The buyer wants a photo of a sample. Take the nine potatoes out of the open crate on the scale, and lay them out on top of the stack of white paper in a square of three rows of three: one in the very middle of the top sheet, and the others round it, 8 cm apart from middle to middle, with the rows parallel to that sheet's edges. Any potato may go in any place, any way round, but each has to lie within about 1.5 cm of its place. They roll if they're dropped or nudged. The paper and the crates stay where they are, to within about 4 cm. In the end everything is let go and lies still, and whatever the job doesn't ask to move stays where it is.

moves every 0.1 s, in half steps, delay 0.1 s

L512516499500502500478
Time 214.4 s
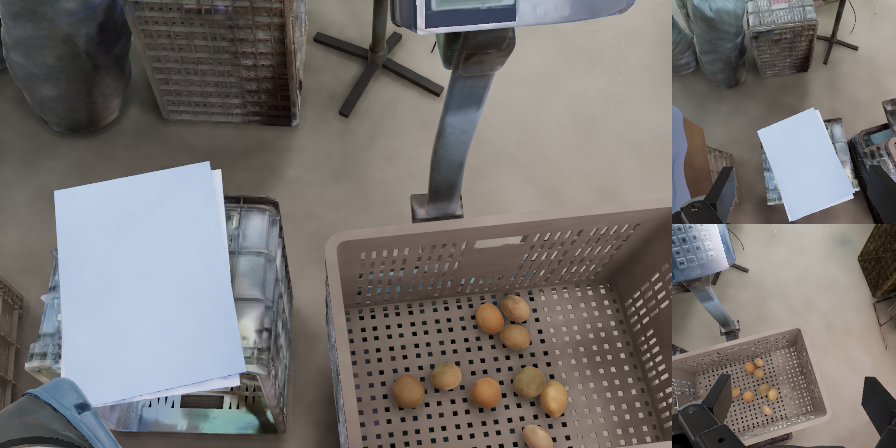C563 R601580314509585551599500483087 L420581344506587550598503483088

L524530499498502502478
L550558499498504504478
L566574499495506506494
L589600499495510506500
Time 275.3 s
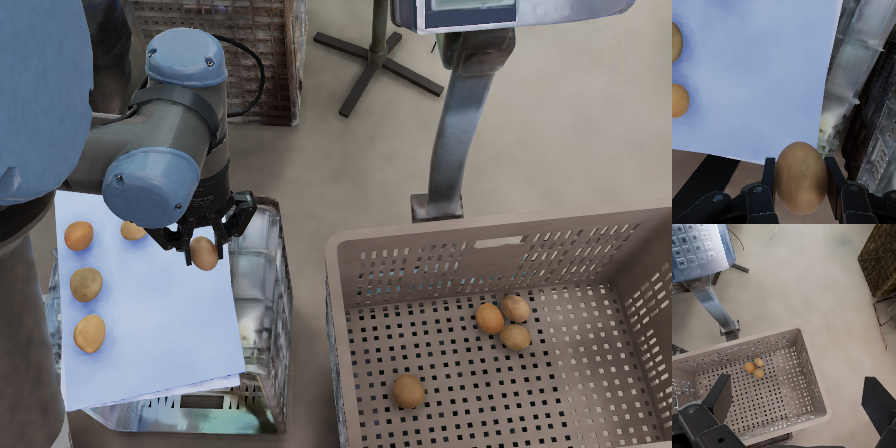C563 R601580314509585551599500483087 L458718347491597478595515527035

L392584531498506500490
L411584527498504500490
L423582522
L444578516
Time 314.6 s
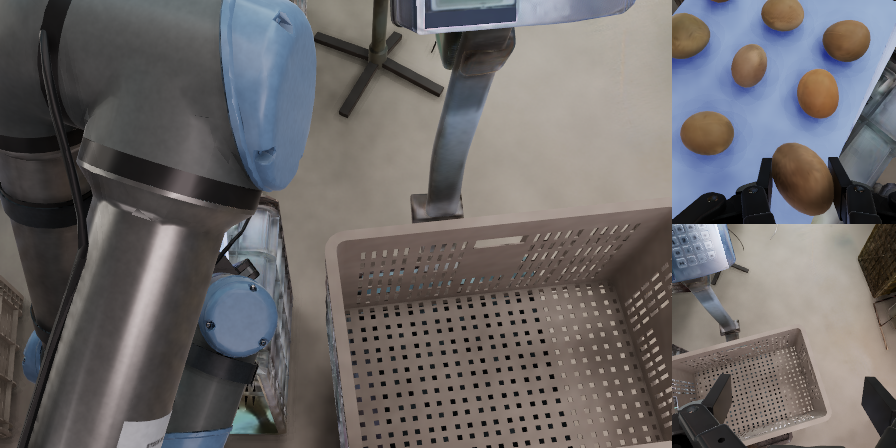C563 R601580314509585551599500483087 L457739341471586541577496564040

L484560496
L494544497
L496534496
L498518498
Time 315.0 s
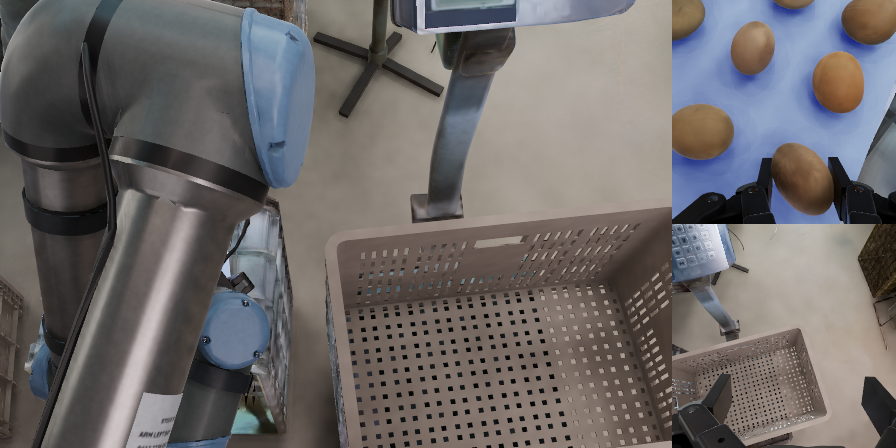C563 R601580314509585551599500483087 L455749341471586541576496564040

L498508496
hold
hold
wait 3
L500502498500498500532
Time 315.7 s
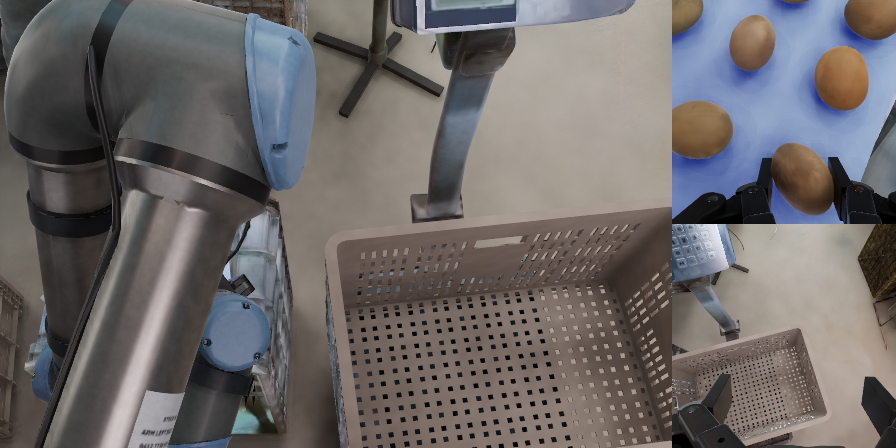C563 R601580314509585551599500483087 L454750341471587541577496564040

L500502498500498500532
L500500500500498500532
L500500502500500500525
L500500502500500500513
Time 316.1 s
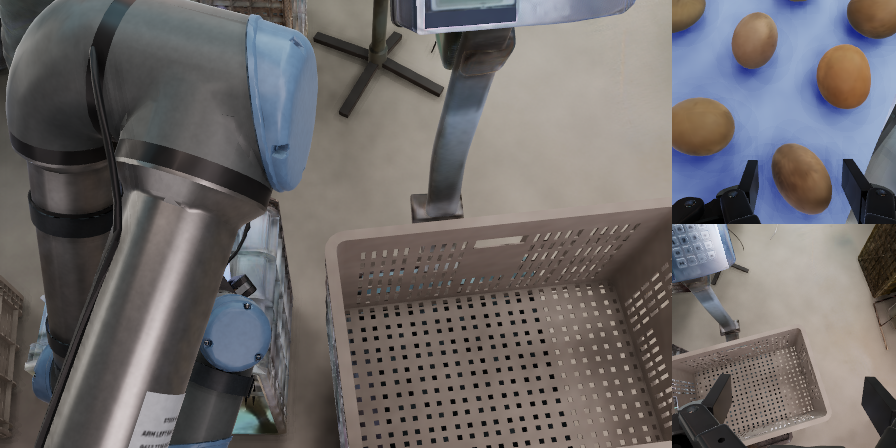C563 R601580314509585551599500483087 L454750341470587540576496565071

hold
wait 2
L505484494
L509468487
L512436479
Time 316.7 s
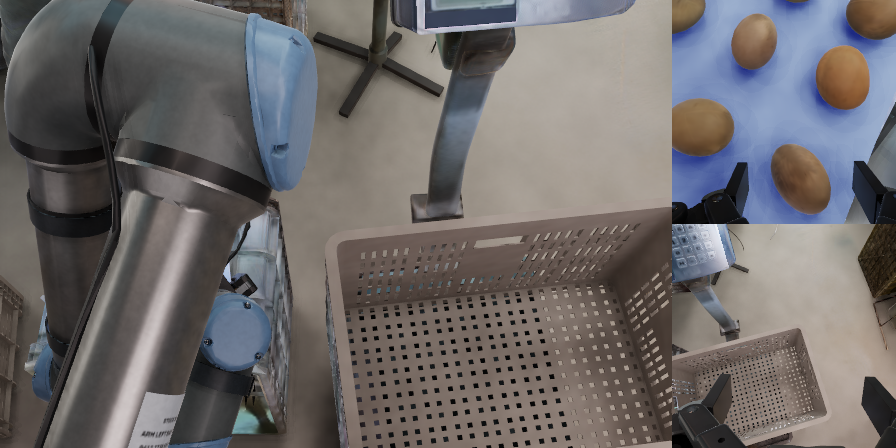C563 R601580314509585551599500483087 L455749340470587540576496565072

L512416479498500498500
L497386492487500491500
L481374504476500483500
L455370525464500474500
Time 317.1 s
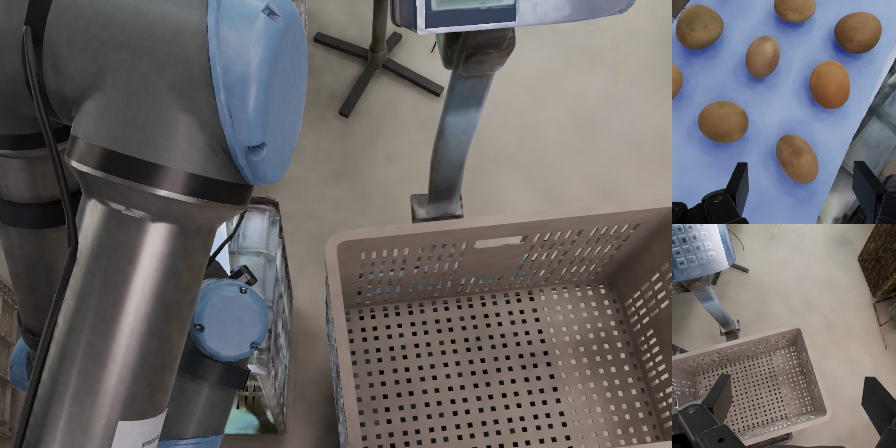C563 R601580314509585551599500483087 L456733338473589536576496565072

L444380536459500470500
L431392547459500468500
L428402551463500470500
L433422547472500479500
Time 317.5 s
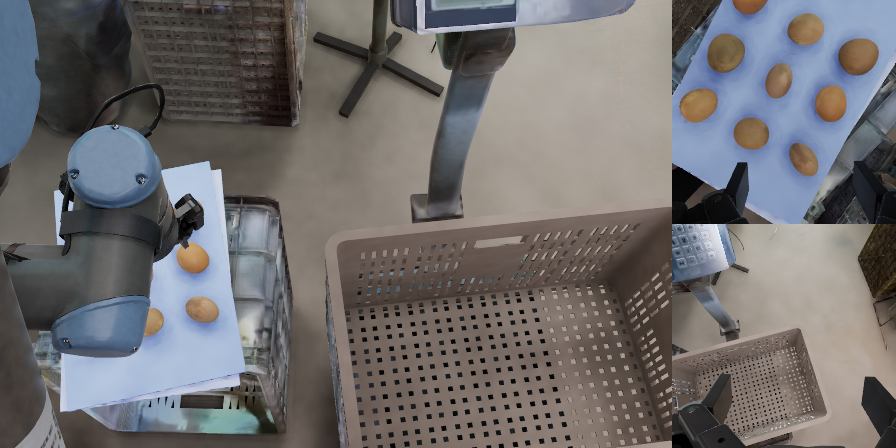C563 R601580314509585551599500483087 L445711344491599512575499566072

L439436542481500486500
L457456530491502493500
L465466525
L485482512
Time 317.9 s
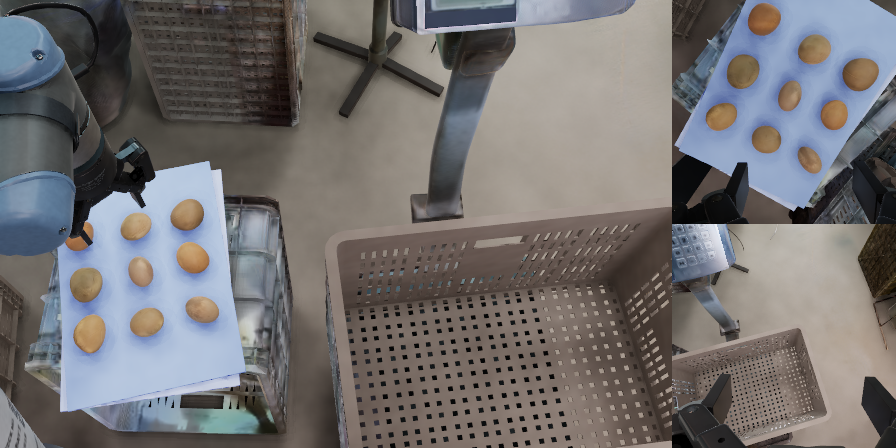C563 R601580314509585551599500483087 L435700351500600500575500566072

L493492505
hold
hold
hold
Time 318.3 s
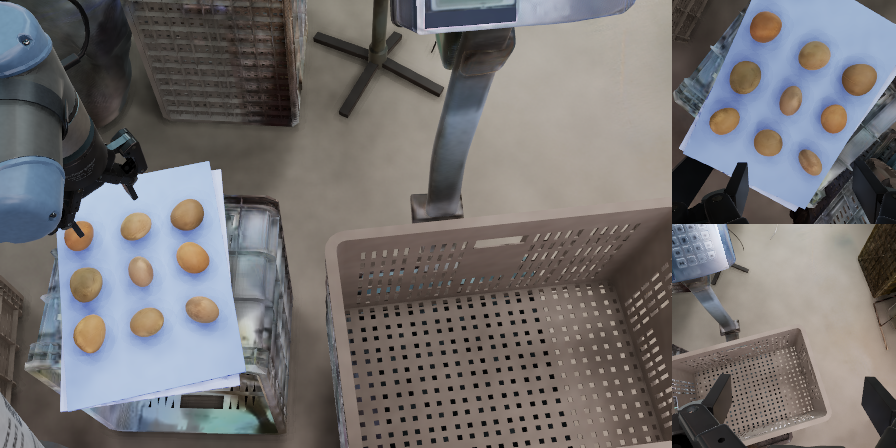C563 R601580314509585551599500483087 L433699352500600500576500566072

hold
hold
hold
hold
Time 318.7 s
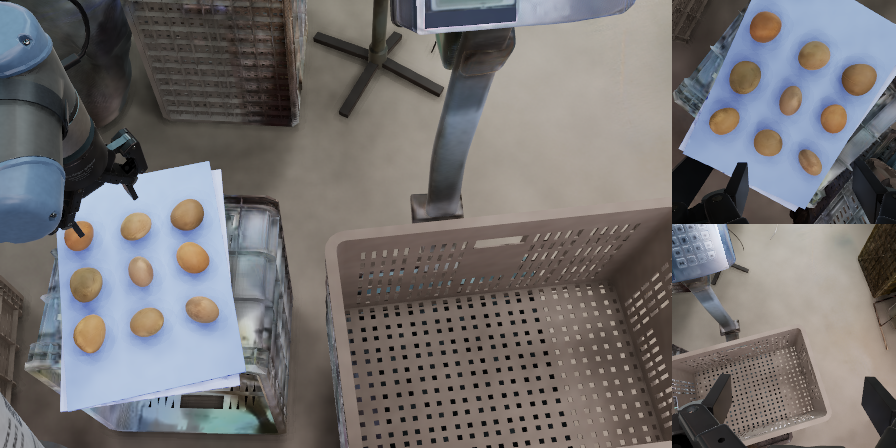C563 R601580314509585551599500483087 L434699352500600500576500565072

hold
hold
hold
hold
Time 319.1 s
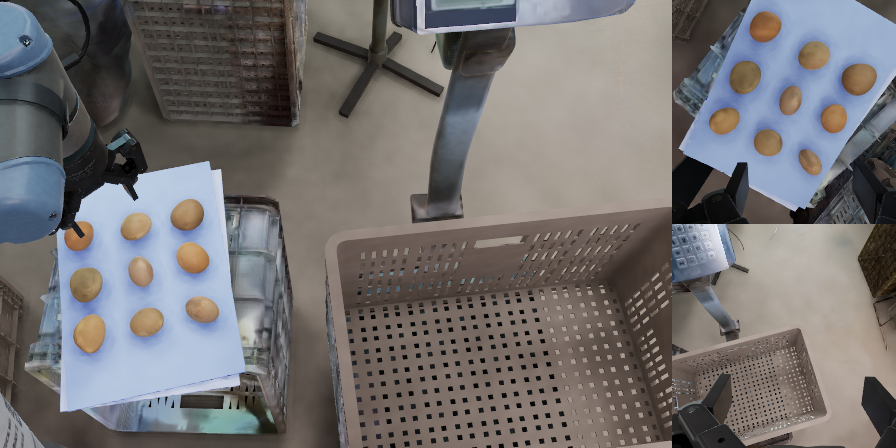C563 R601580314509585551599500483087 L434699352500600500576500565072

hold
hold
hold
hold
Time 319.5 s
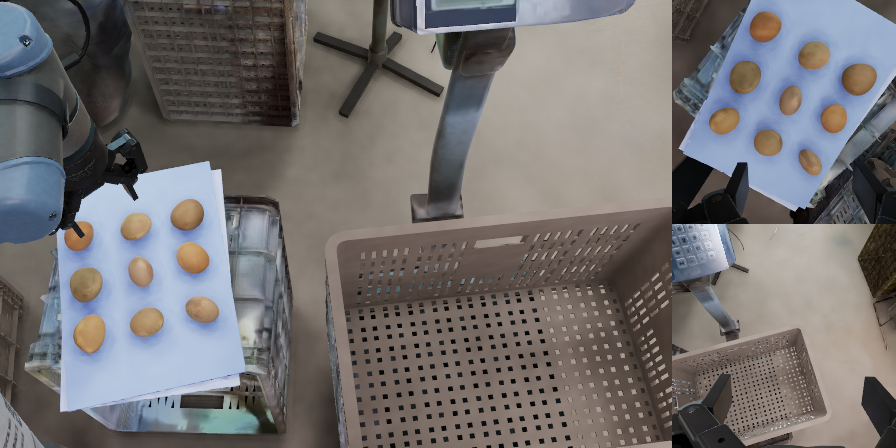C563 R601580314509585551599500483087 L434699352500600500576500565072

done
